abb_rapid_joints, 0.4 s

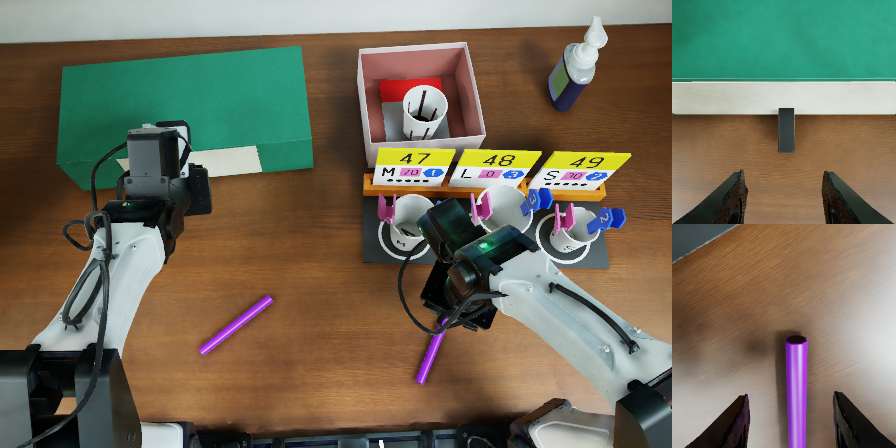R joints 26 83 48 -55 2 56, 204 -154 57, 1 -1 -100, -48 -88 1, 38. L joints -2 90 55 -19 -4 -4, 403 247 113, 60 5 -80, 9 -100 0, 36. Camera 26 38 897, 35 -2 -93, -4 -100 1
T_ROB_R: MoveAbsJ [26.2,83.1,47.9,-55.2,1.6,55.9], vmax, fine, tool0;
T_ROB_R: g_MoveTo 38.4;
T_ROB_L: MoveAbsJ [-2.3,89.8,55.5,-18.8,-3.9,-3.8], vmax, fine, tool0;
T_ROB_L: g_MoveTo 36.2;

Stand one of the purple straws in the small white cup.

T_ROB_R: MoveAbsJ [25.0,83.0,46.3,-54.3,0.4,54.1], vmax, fine, tool0;
T_ROB_R: g_MoveTo 37.7;
T_ROB_L: g_MoveTo 36.8;
